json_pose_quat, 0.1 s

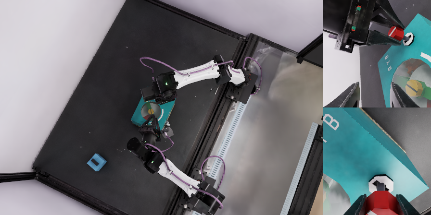R 307 -20 152, -2 -1 -100, -70 -71 2, 23. L 309 99 209, 24 -92 -30, -49 15 -86, 27. Camera 192 275 1369, 9 -20 -98, -90 -43 0
{"right": {"position": [0.307, -0.020, 0.152], "rotation": [0.009, 0.925, -0.379, -0.006], "gripper": 0.023}, "left": {"position": [0.309, 0.099, 0.209], "rotation": [0.059, 0.281, -0.756, 0.588], "gripper": 0.027}}

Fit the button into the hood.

{"right": {"position": [0.305, -0.021, 0.150], "rotation": [-0.002, 0.926, -0.378, -0.003], "gripper": 0.016}, "left": {"gripper": 0.026}}
